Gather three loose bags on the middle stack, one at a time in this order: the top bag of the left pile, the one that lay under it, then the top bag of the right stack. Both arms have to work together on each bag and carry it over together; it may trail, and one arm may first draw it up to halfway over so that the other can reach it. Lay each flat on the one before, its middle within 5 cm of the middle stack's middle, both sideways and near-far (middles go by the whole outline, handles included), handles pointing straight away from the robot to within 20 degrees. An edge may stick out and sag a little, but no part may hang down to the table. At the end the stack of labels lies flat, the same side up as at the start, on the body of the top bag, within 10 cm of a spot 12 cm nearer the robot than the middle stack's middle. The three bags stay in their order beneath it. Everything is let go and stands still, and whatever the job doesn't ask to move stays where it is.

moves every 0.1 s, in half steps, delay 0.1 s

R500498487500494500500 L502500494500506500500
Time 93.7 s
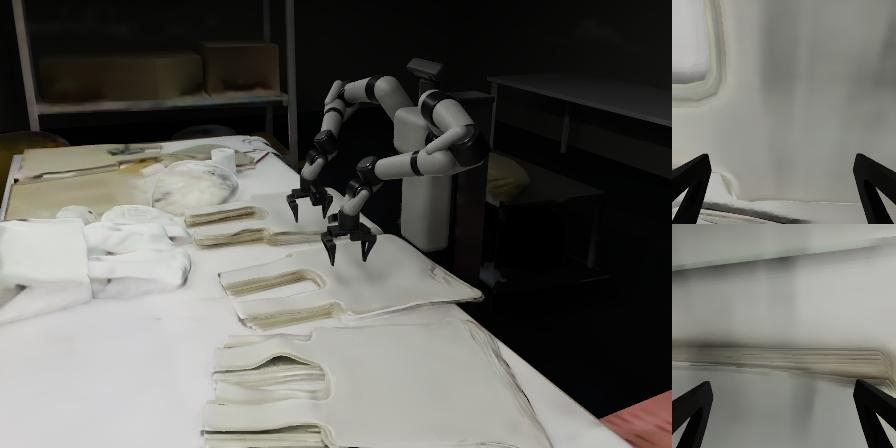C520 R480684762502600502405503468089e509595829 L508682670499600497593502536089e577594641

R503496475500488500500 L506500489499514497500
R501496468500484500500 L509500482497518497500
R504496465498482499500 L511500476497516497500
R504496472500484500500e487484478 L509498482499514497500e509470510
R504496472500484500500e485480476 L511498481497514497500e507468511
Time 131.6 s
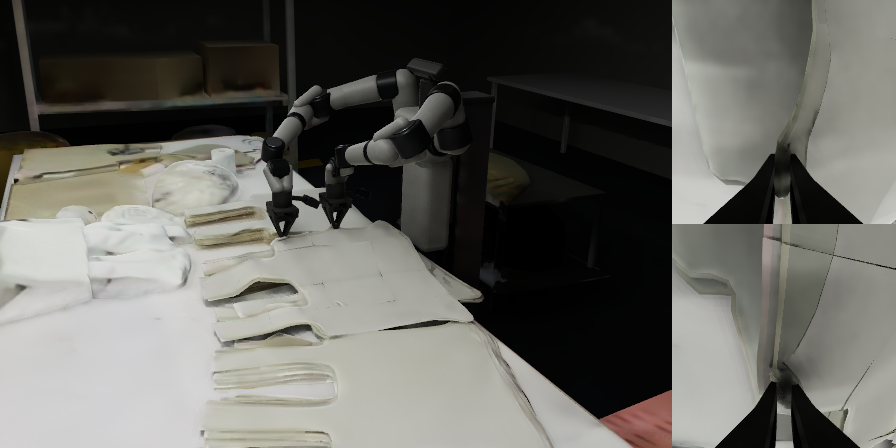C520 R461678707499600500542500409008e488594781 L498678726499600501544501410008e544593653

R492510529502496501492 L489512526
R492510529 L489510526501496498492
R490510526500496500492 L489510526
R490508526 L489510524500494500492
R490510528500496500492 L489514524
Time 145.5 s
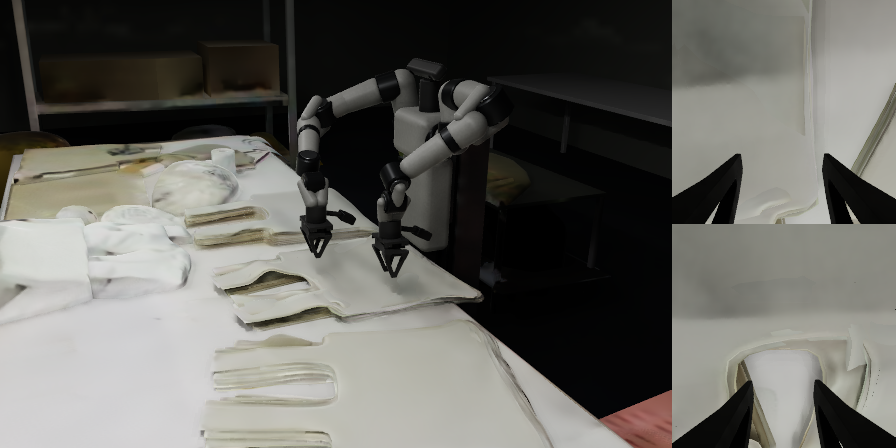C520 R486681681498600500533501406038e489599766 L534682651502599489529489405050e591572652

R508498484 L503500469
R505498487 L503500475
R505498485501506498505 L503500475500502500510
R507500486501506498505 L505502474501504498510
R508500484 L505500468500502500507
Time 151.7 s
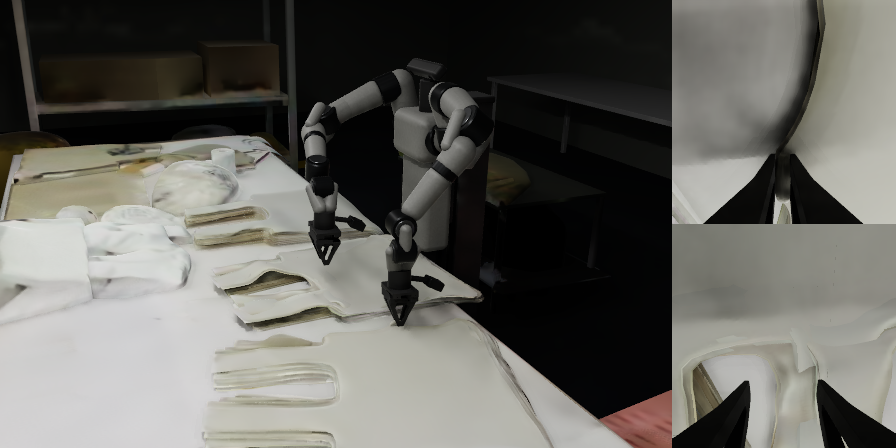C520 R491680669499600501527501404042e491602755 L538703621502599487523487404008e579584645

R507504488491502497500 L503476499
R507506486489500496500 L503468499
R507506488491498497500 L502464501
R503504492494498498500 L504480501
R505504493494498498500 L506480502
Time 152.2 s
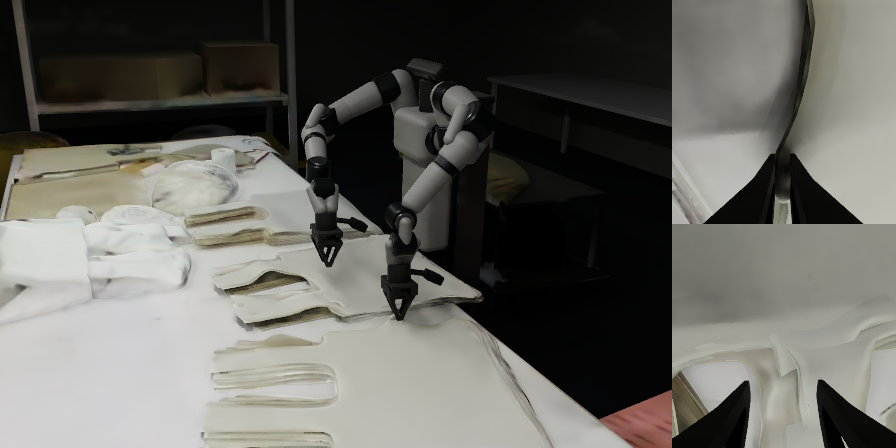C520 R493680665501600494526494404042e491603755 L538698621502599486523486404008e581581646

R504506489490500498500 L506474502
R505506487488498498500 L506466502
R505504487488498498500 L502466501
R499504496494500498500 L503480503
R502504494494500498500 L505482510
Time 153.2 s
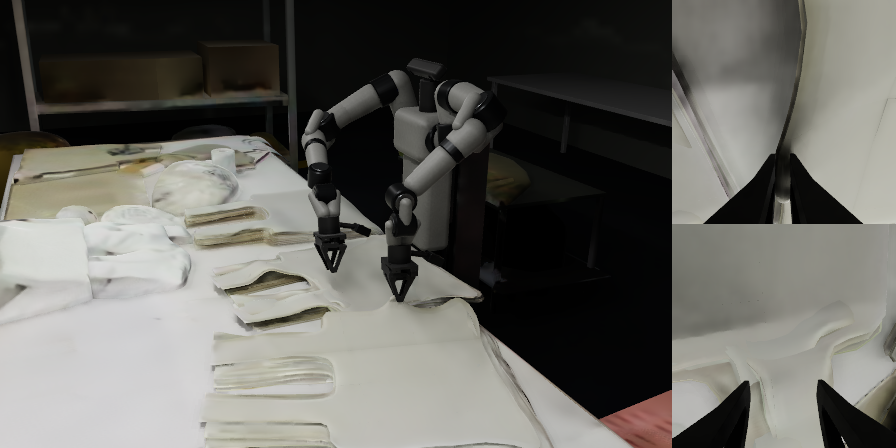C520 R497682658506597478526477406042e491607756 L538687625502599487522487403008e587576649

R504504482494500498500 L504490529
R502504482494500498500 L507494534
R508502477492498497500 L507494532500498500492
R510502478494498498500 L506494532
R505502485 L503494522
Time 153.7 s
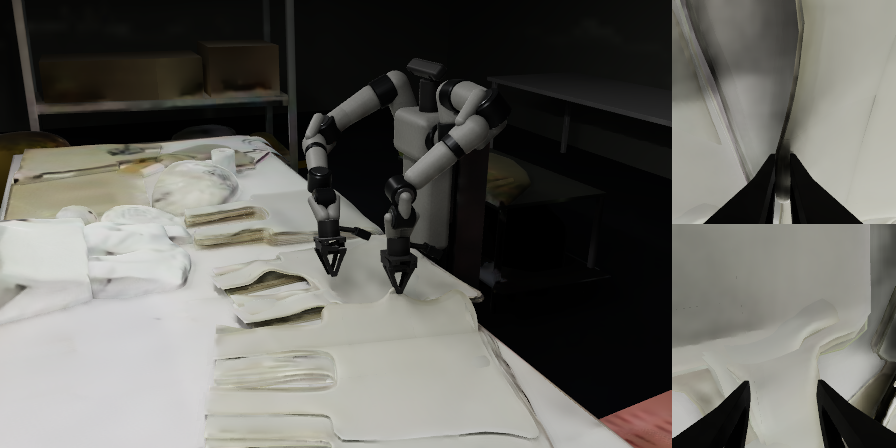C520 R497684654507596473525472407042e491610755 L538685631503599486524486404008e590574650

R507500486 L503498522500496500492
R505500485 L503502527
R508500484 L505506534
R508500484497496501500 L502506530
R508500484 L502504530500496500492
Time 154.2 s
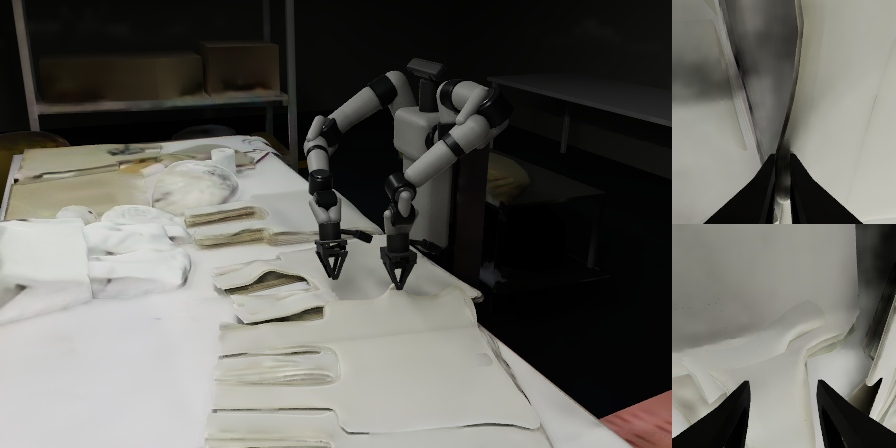C520 R498684651507596472524471407042e493611752 L539686637504599486525485404008e591574651

R508500484 L503504533
R507500486 L502504530
R506500489 L501502520
R505500491 L500502517502496501492
R505500491 L501502520
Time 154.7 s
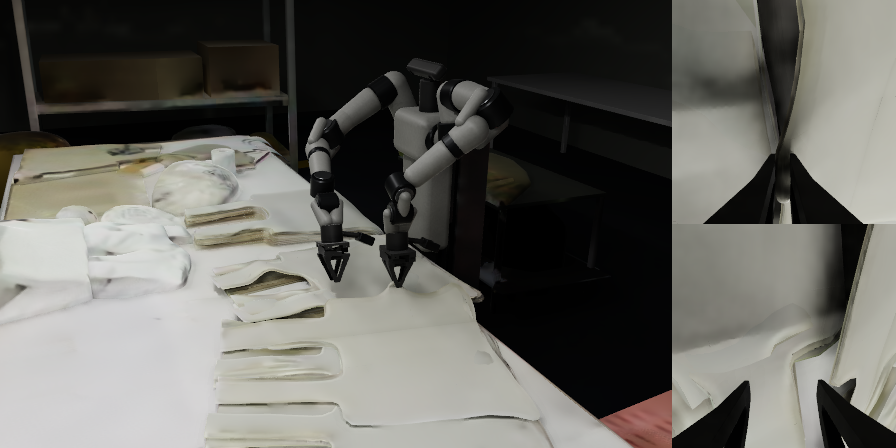C520 R499685648507595471525470408042e494612749 L539687643504599486526485405008e591574651

R506500489 L502504524
R505500491 L503504522
R505500493 L502504518
R504502495 L502504518
R502500494 L502504518
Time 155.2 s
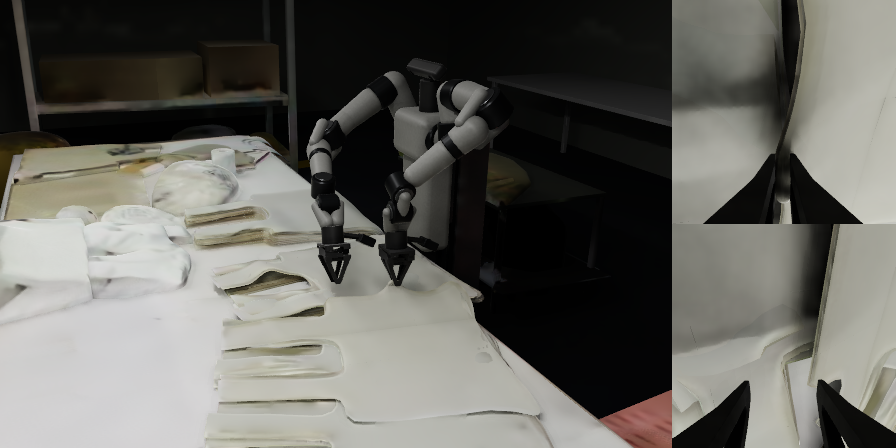C520 R499685646507595471525470408042e495612747 L539687647504599486527485405008e591574651

R504500495 L502502518500498500492
R504500495 L503502516
R506500496 L503502514
R504500495 L502502513
R504500495 L503502516
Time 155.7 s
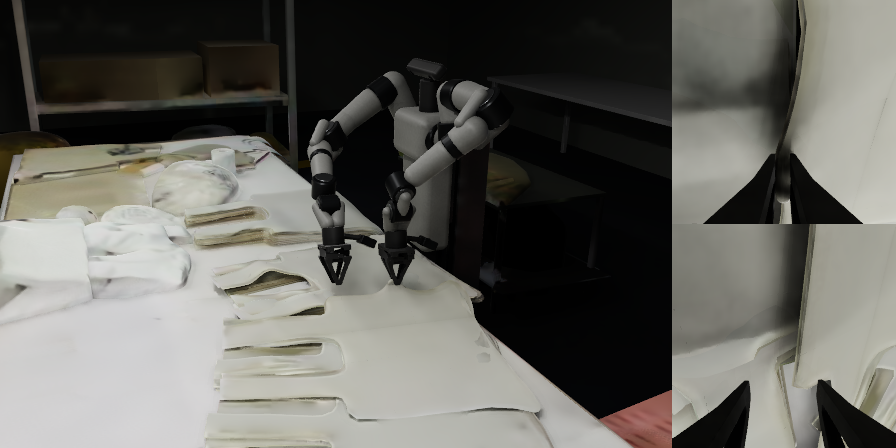C520 R500685644507595471525470408042e496612746 L539688649504599485528484405008e591574651

R503500497 L503504516
R503500497 L503504516502498501492
R503500497 L503504516
R503502497 L503502516
R503502497 L503504514
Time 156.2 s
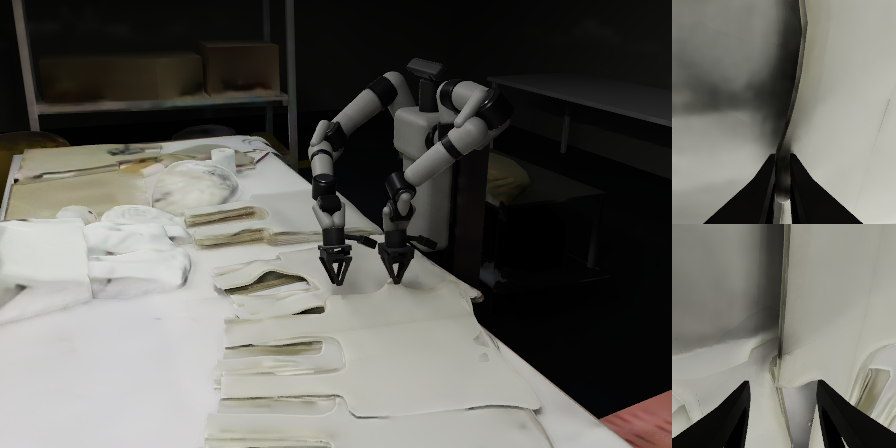C520 R500685643507595470525470408042e496612745 L538688652503599485529485405008e591574651

R503502497 L503504514
L504502512
L503500510
L502500507
L502500505
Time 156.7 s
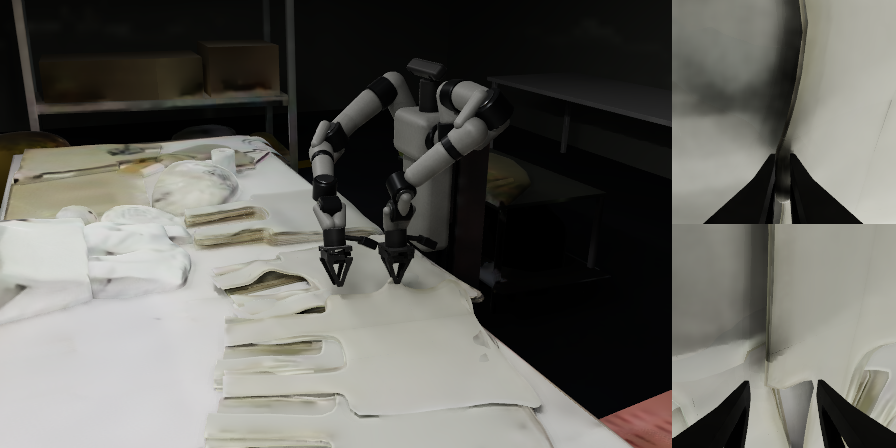C520 R501685642507595470525469408042e497613744 L539689653503599485529485406008e591574651

L501500504
L502500505
L501500504
hold
hold
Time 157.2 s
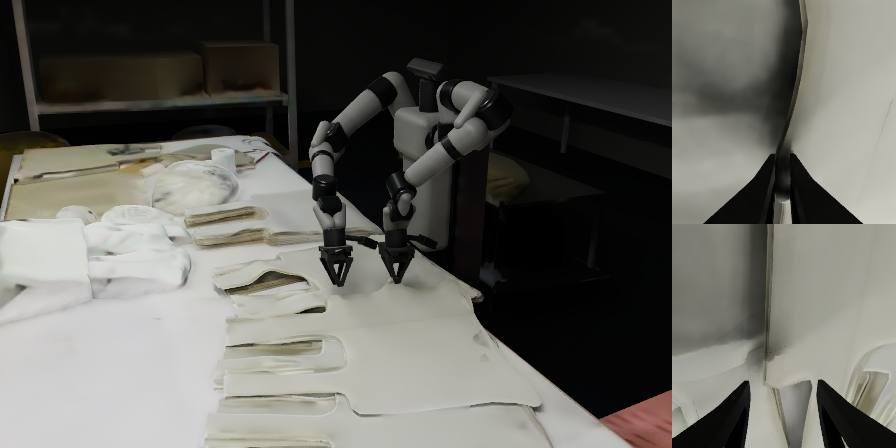C520 R501685642507595471526470408042e497613744 L539689654504599486529485405008e591574651

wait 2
R500512500 L500500500
R499524502 L502500501
R502530501
R504526499
R505524498498500499494
R505526498496500499494 L503500499
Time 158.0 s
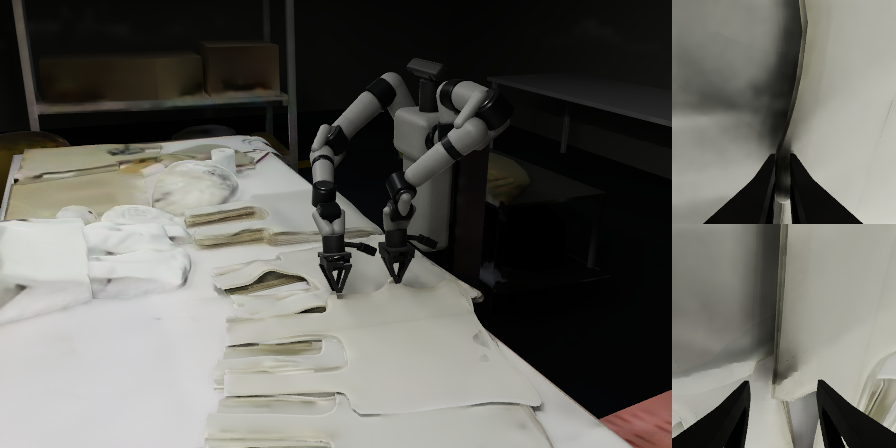C520 R500690643507596472525471408041e498615743 L539689654504599486529485405008e591574651

R504530499
R502526501
R503514499500500500464
R506504496498498499464
R503502499500500500478
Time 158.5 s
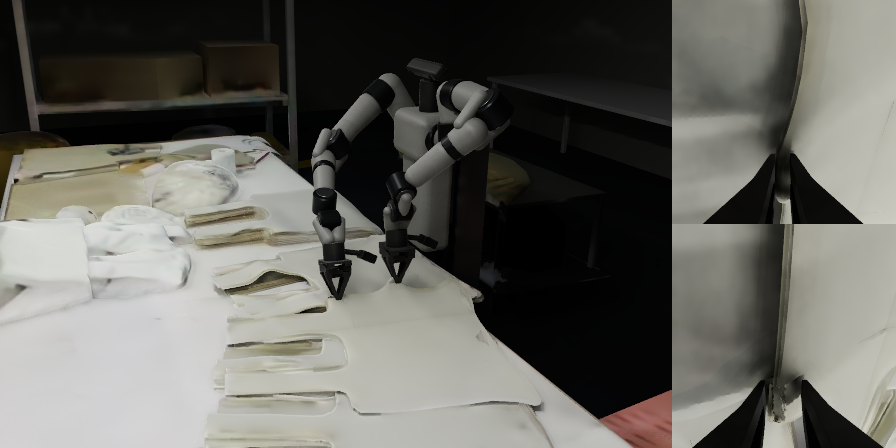C520 R501695642508595471525470408017e498618742 L540689655504599486529486405008e591574651

R499504504500500500489
R497506503500500500489
R497504503500500500489
R498496506504500501490 L497496503
R497488509506500502490 L496494505
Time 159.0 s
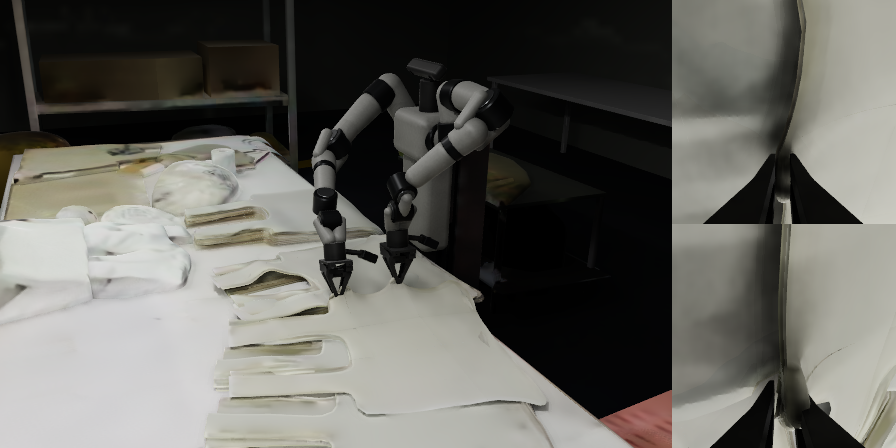C520 R501695642508595471526470408012e499617742 L540689655505599486529486405008e591574651

R498482510508500503490 L495492507
R504480508506500500490 L495492507
R504480506504500499490 L497494503
R503480503504500499490 L497494503500498500492
R503480503 L497494503
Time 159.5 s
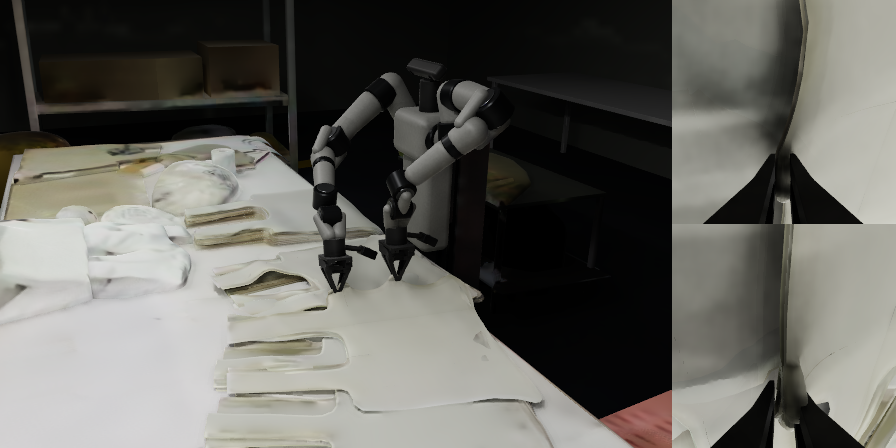C520 R500692645506597476527475407011e498615743 L539688657504599487529486405008e592574651

R501482503504500499490 L497494501
R503482503 L497494501
R502486505504502501490 L497494503
R503486503 L497494503
R503486503504500499490 L497494503
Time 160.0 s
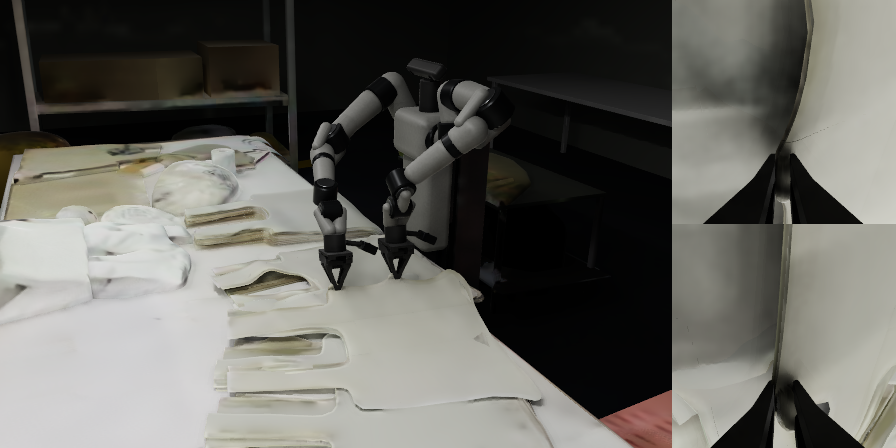C520 R500689645505597478527478406011e498613743 L539687658504599487530486405008e592574651

R503486503 L499496504
R503486503504500499490 L499496502
R503484503 L499496502
R503482503503500499490 L499496502
R504482501503500499490 L500496500
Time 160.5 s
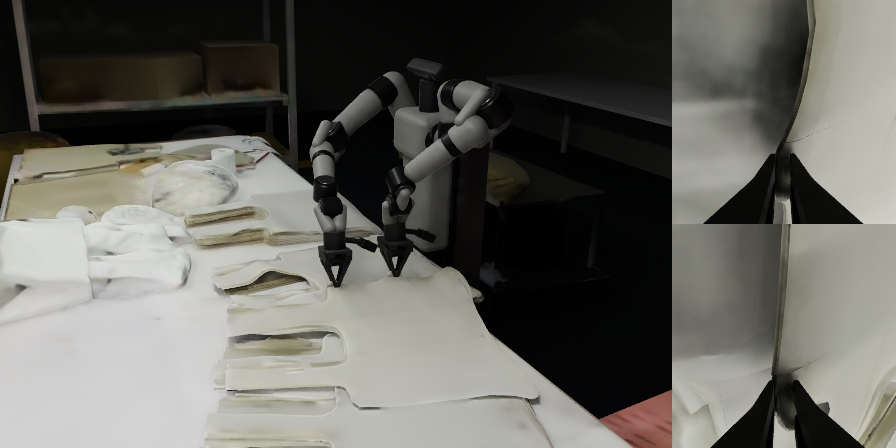C520 R500688647504598481527481406011e497612743 L538686659504599487530487405008e592574651

R504482501 L500496500501500498492
R506484500502500501490 L500498500
R507488498
R507492498 L503502497e506506496
R504492499 L504502495e506506496
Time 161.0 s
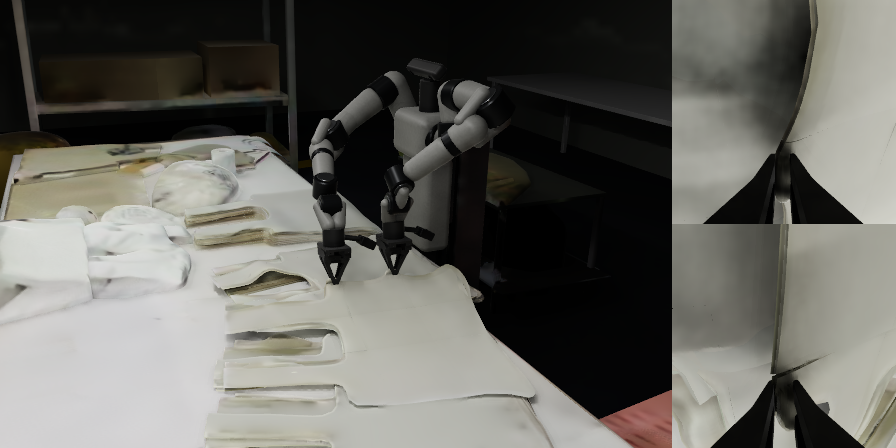C520 R499686648503599483527483405011e497611743 L538685660504599488530488405008e592574651

R504494499 L506504496
R507494498 L506504496
R504494499 L505502498
R503494499 L503502497
R503496499 L499500496
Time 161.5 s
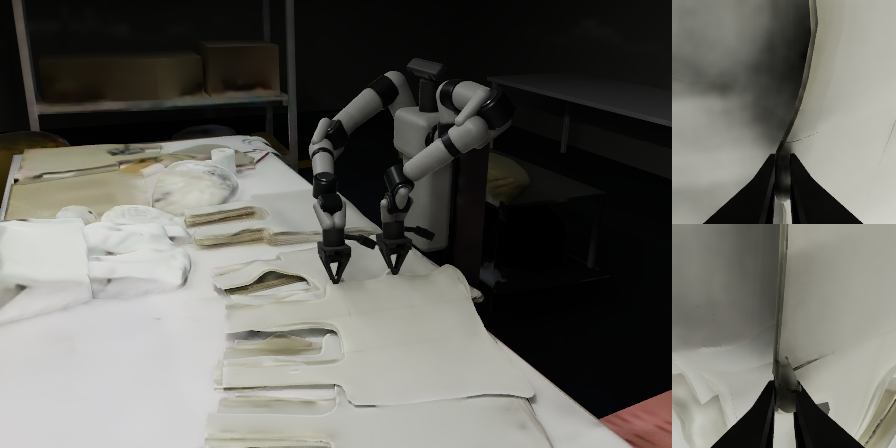C520 R499686648503599483526483405011e497611743 L538685660504599488530488405008e592574651

hold
hold
hold
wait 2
R495500509504498499490 L493498508499500502492
R489498517506496500490 L487498519501498503492
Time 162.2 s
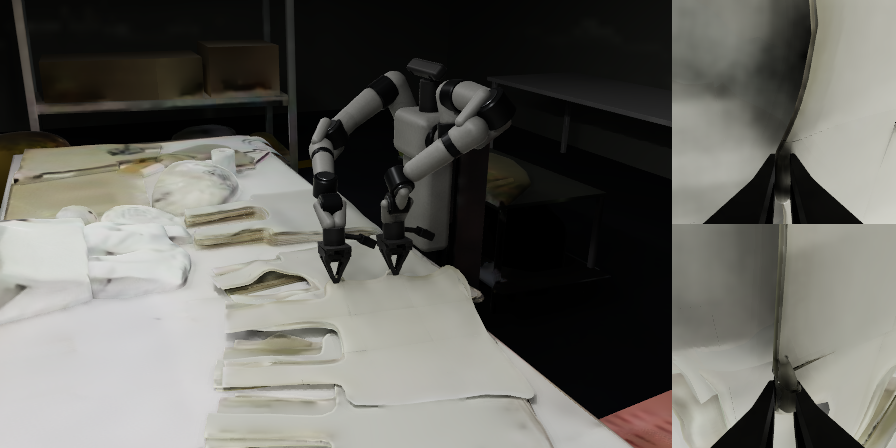C520 R499686648503599484526483405011e497610744 L538686660505599488529487405008e592574651

R486500522508496503490 L482498527503496503492
R487500523508494503490 L479498529504496501492
R489500526508494503490 L478498530504496501492
R489502526508494503490 L478498530503496503492
R489500524508494503490 L479500529503496503492
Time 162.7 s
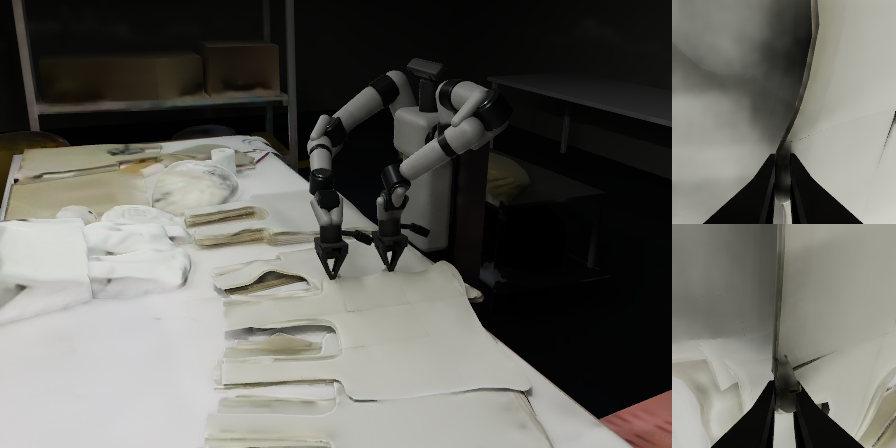C520 R496685652502599489529489405011e496609745 L535685665504599490533489406008e590575650

R490500522508494501490 L482500527
R490500522508494501490 L481498529504496501492
R489502524506494500490 L479498529504496501492
R485500524506494502490 L477496528503496503492
R489500526506494502490 L478498530503496503492
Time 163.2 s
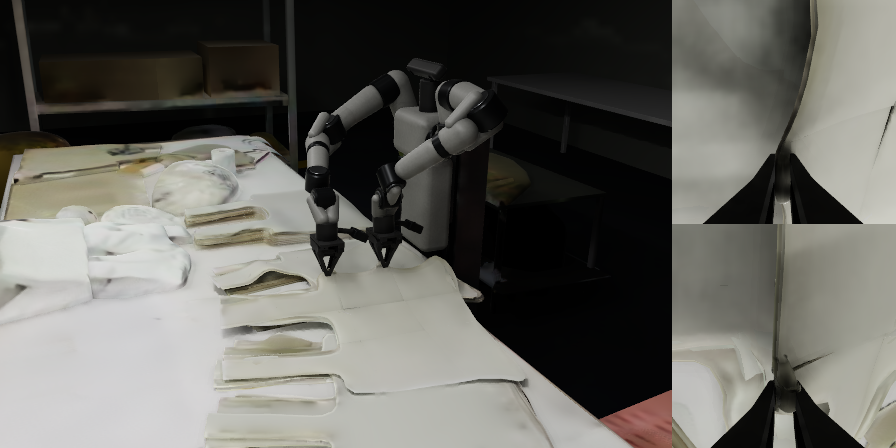C520 R493684657501600495532495406011e495607746 L532685672504600493536492407008e587575649

R489500526506494502490 L478496530
R489500526504494499490 L478496530504496501492
R489500526504492499490 L478498530504496501492
R489500524506494502490 L479498529503496503492
R489498524504494501490 L479496529503496503492
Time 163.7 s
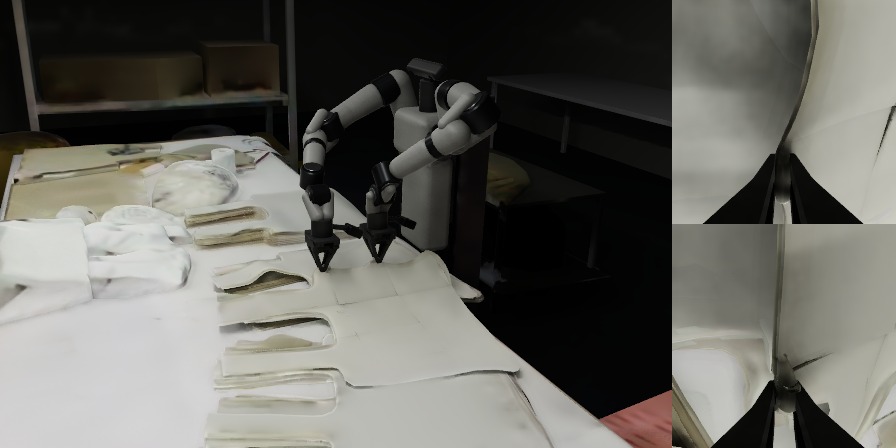C520 R490683662500600498536498407011e494605749 L528684678503600495539494408008e583576648

R489498524503494499490 L479494529
R489500526503494499490 L478496530503496503492
R491498524503494499490 L479496529501494503492
R492496523502492501490 L479494529501494503492
R489498524500494500490 L479494529504496501492
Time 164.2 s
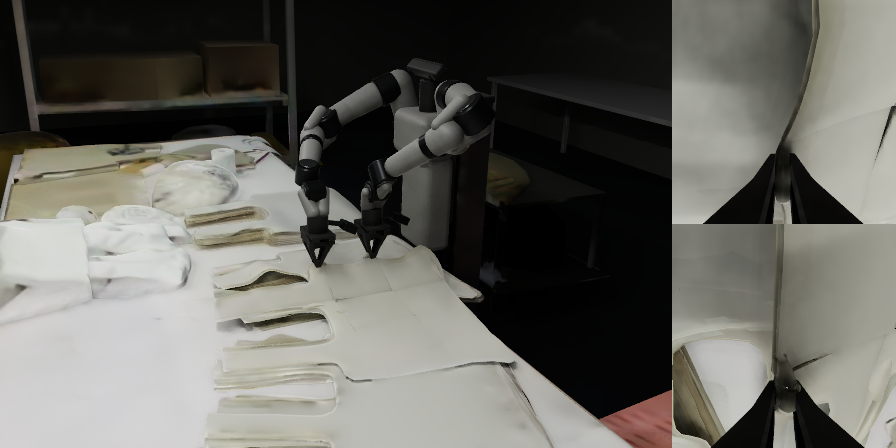C520 R487682667499600500538500408011e492604752 L524683684502600497542496410008e580577648

R489498524501494498490 L479496529
R492500523501494498490 L482496527501496503492
R494496521501494498490 L482494525
R494494521500494500490 L482492527504496501492
R492494523499494497490 L480492527
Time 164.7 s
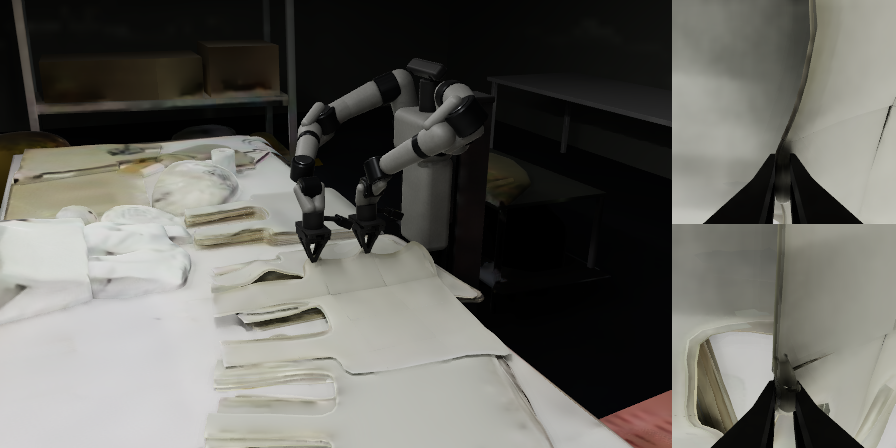C520 R483681673498600501541502409011e491602756 L520682691501600498545498411008e575578648

R494496523499494497490 L482492527502496501492
R494494523499494497490 L482492527
R494492521499492497490 L481490529501496503492
R494494523499494497490 L483492530
R497494520499494497490 L484492526501496503492
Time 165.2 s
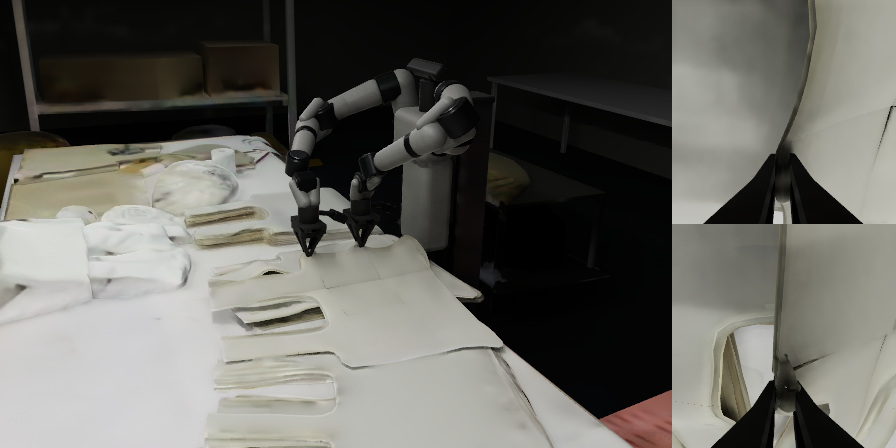C520 R480679678498600501544502410011e489599761 L516680697501600500547499412008e571579648

R497492520 L484490526
R498492523 L483490528
R496492524 L483488530502496501492
R497494526499494497490 L485488529e475490510
R497494526499494497490 L487490529e474488512
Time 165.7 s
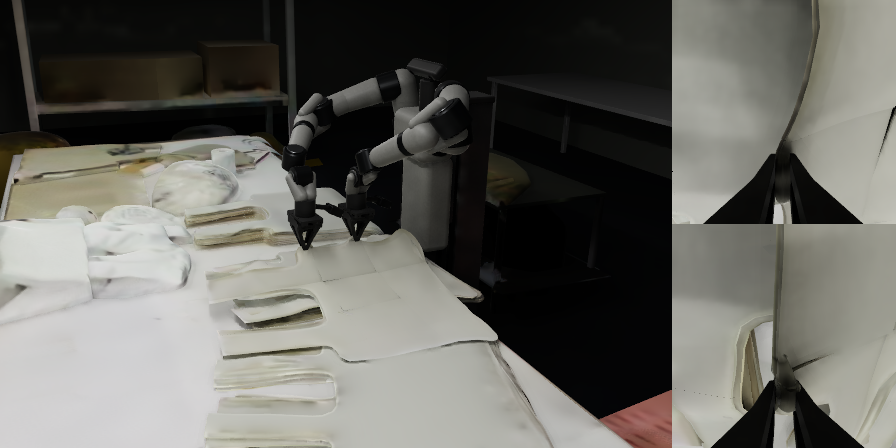C520 R478676683498600501545502411011e489597766 L513678703501600500549500413008e566579648

R495492526 L484490526
R492492527 L482490527
R496494524499496497490 L484490526501496503492
R497494525 L488492528
R499496527 L491494531
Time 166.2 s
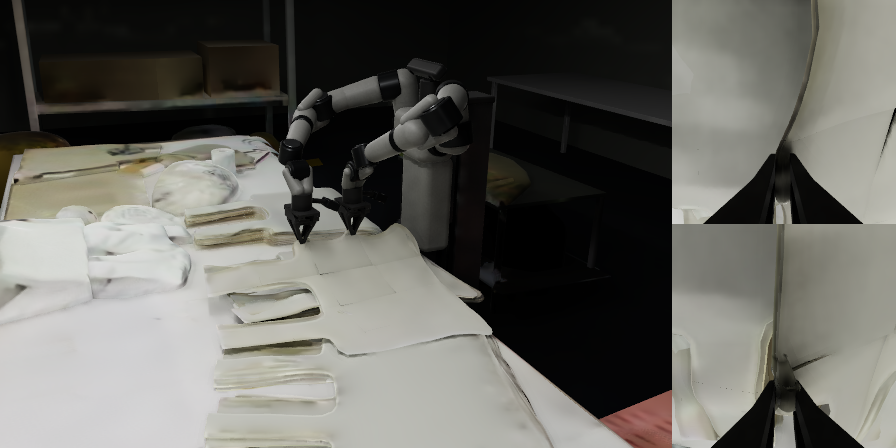C520 R476674689498600501547502412011e488594771 L511676710500600501550500414008e561579650

R497498531 L488494532
R497500533 L488494532
R499500532 L488494532e470494517
R499498532 L490492533e470492517
R497498531499496497490 L487492531
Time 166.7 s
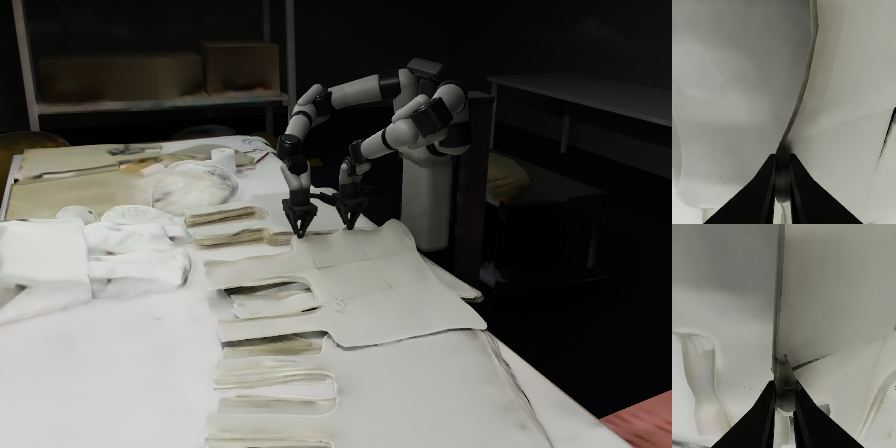C520 R474673696498600501547502412011e488592776 L509674716501600500551500414008e555579652

R499500525 L489496526
R499504527 L489500526
R498506529 L488502528
R497510533 L487504531
R497510533 L487504531
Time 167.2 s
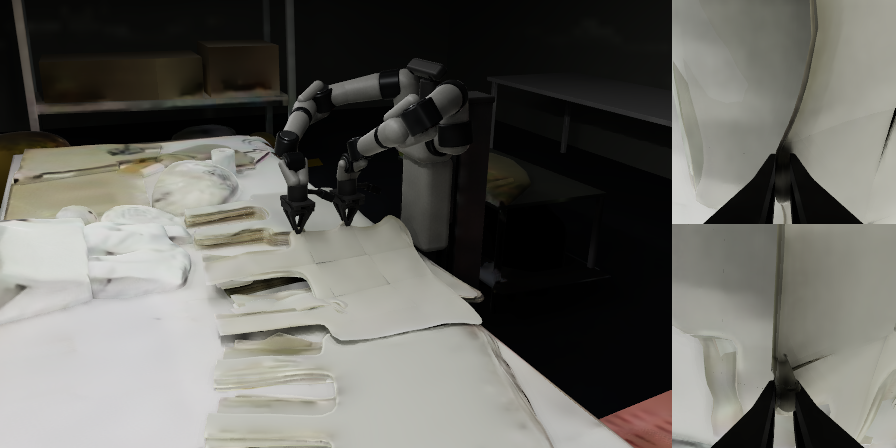C520 R472672702498600500547501412011e489590781 L507674723500600500550500414008e550580655

R497510533 L487504531
R499510533 L487504531
R499510533 L487504531e468502523
R501510528 L489504526e474500520
R497512525e500510519 L489508524
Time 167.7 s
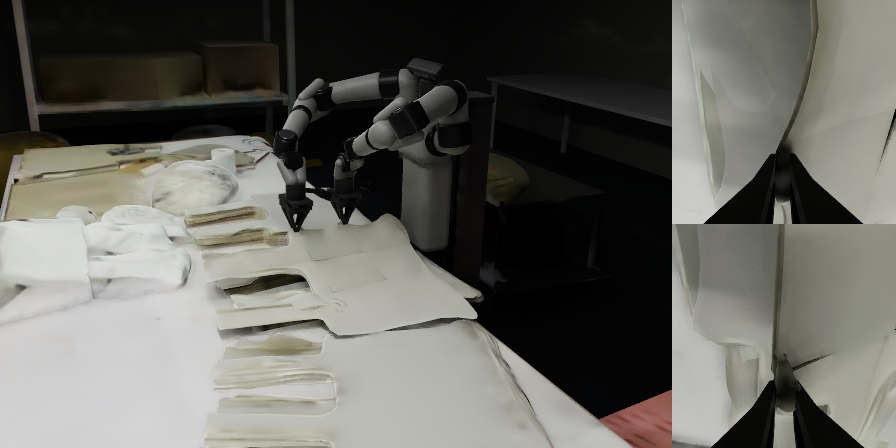C520 R470673709498600500547501412011e489589786 L505675730501600500550500414008e543582658

R499516527 L490510528
R499520532 L487514529
R500522534 L491514531
R499520532 L491514531
R499520532 L491514531
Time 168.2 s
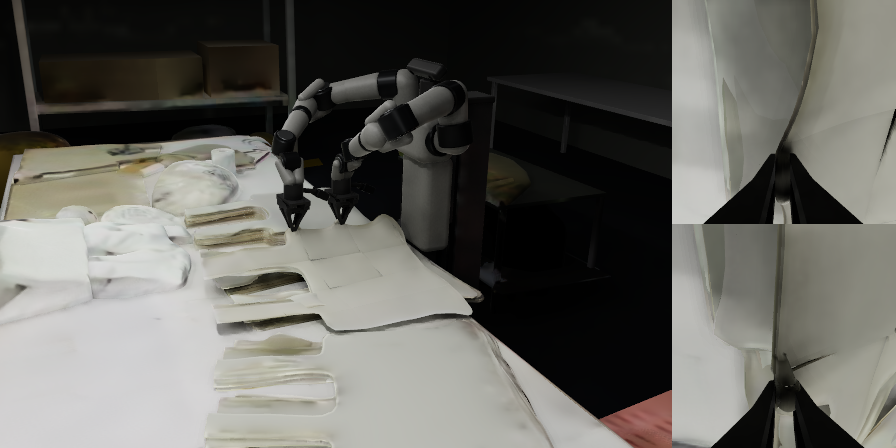C520 R468675715497600500547502412011e490590791 L503678736500600500550500414008e537585662

R499520532 L489514530
R501518528 L491510524
R501520526 L492514523
R502524524 L494518523
R501530528 L493522525
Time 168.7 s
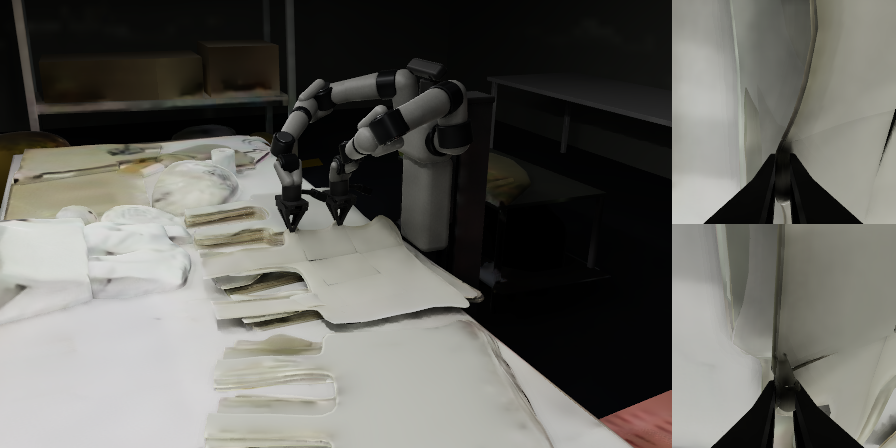C520 R466678721497600500548502412011e490591794 L501681741500600500551500414008e532589666

R502530529 L495524526
R503530527 L496524524
R502530529 L494522523
R504526525 L495518519
R509528522 L500520519
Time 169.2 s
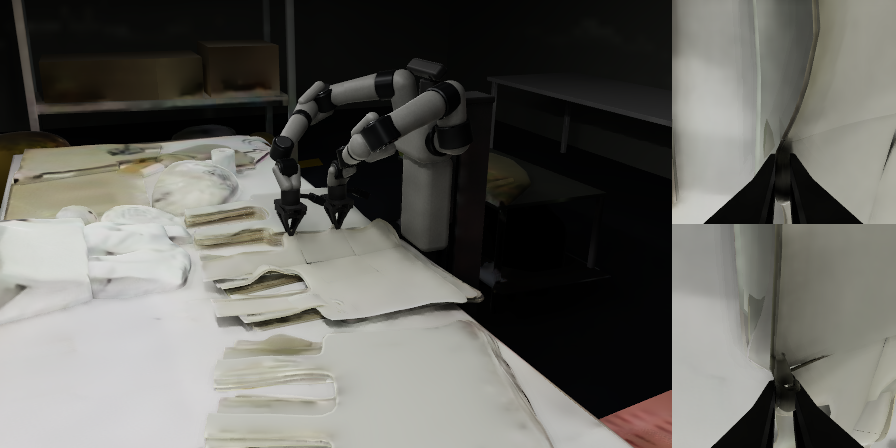C520 R465683725497600499548501412011e491592797 L500686746500600500551500414008e527594670

R511532521 L505522517
R513534524 L505522515
R511534523 L503520514
R510534525 L503518514
R511534523 L505516515
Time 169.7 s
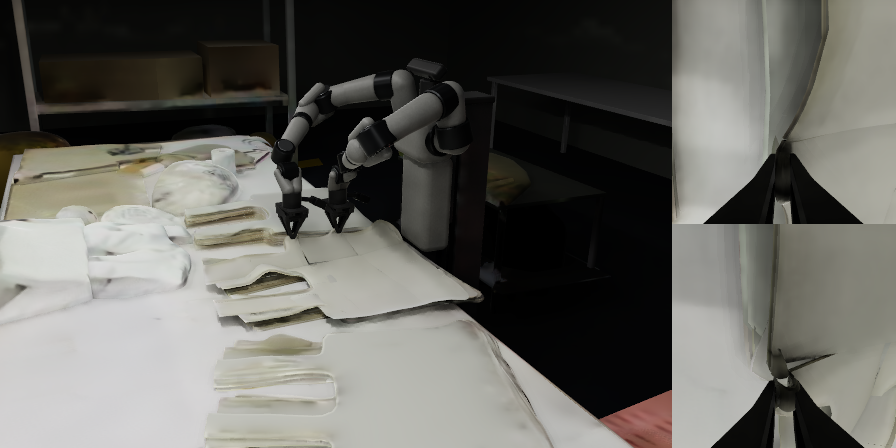C520 R467686727498600498549499413011e491594799 L501690749501600500551499414008e525597673

R510532525 L505514515
R511528521 L506510513
R514524520 L509508512
R514524520 L509506512
R515522518 L509504512
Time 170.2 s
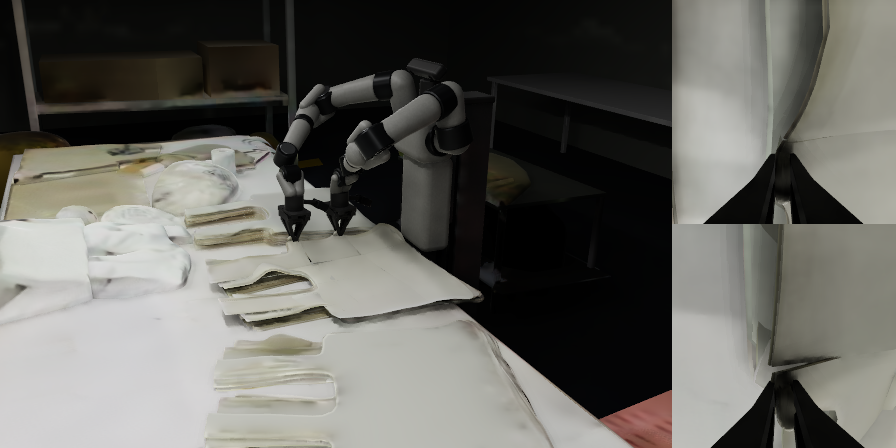C520 R468689729498600499549500413011e491594800 L502693751501600499551499414008e524599674

R515520518 L509502512
R515518518 L510502512
R515520518 L510502512
R513520517 L509502512
R514520516 L509502510
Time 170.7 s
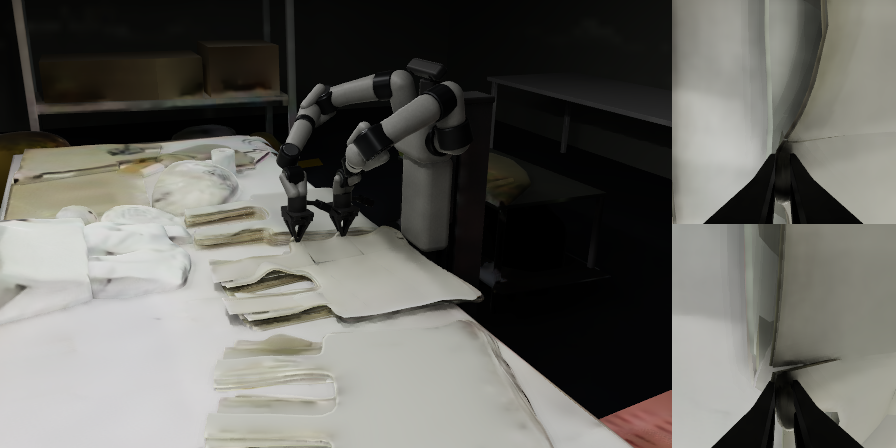C520 R470690731498600499548500413011e492594801 L504694752501600499551499414008e523600675

R515520518 L511502510
R515520518 L509502512
R513520517 L509504512
R513518517 L509502512
R512518515 L507500509
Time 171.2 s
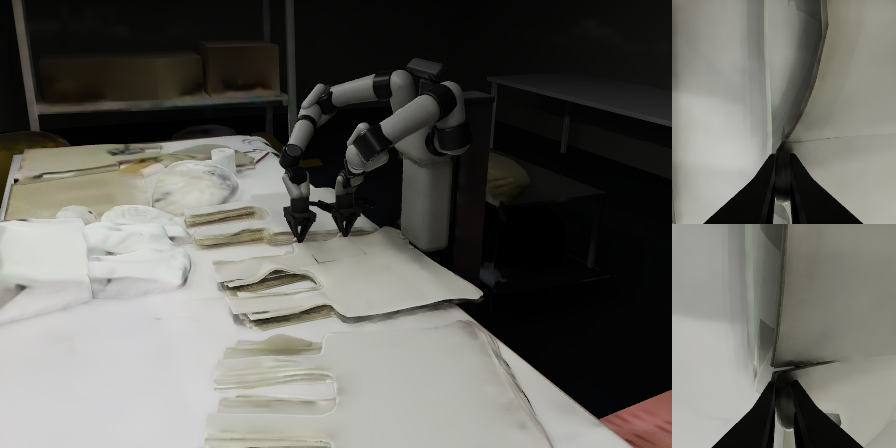C520 R472691732498600499549501413011e492594802 L506694753501600499551499414008e523601676

R508516513 L504500508
R505514510 L500500506
R505514510 L500500506
R505514510 L501500504
R505512510 L500500506
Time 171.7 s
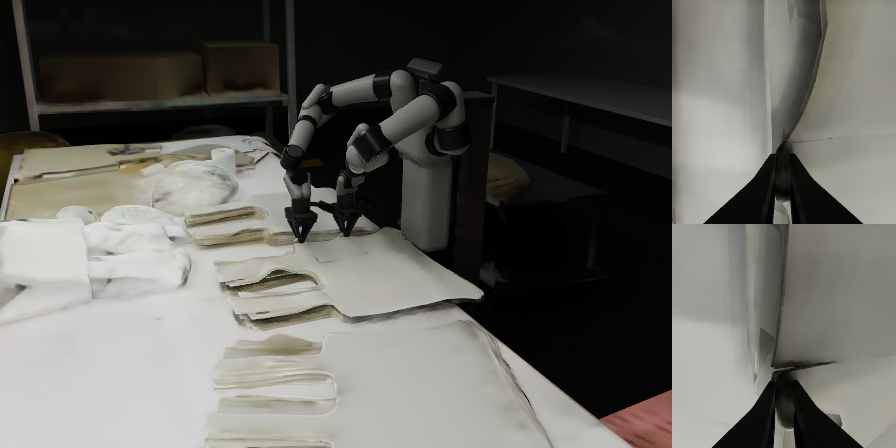C520 R473691732498600499549501413010e492595803 L507695753501600500551499414008e523601676

R504508508 L499498504
R502506505 L499498504
R501504503
hold
hold
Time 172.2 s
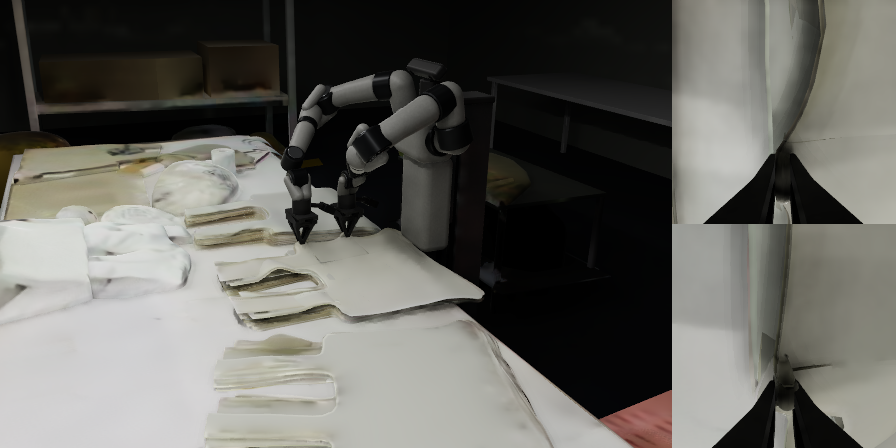C520 R473692733498600500549501413010e492595803 L508695754501600500551500414008e522601676

hold
hold
hold
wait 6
R500500500500500500517 L498500499500500500518
R500500500500500500517 L498500499500500500518
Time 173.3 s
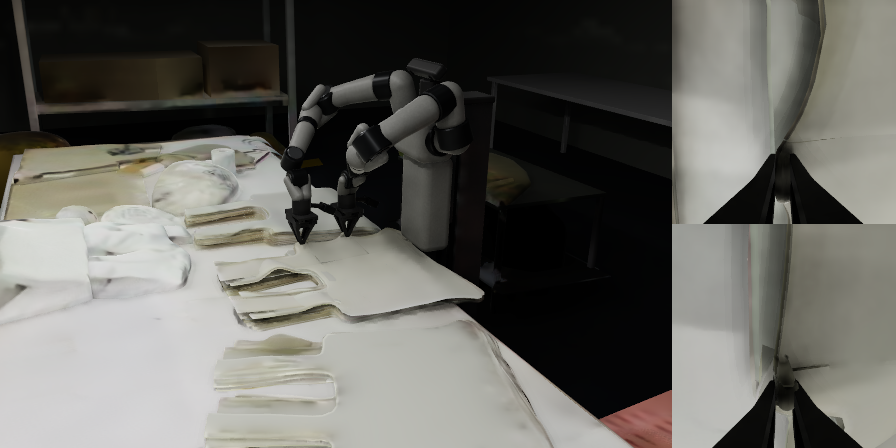C520 R473693733498600500548501412011e492595803 L508695754500600500551500414009e522601676

R500500500500500500514 L500500500500500500516
R490490492 L510502502
R489490494 L510502502
R493492495 L508502501
R494494498 L508502501
